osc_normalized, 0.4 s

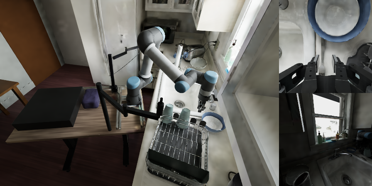R 472 -313 136, 4 -1 -100, -28 -96 0, 28. Camera -25 -951 877, 6 75 -66, 100 -8 0

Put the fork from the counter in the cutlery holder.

[0.006, 0.015, -0.189, 0.010, 0.012, -0.069, 0.35]
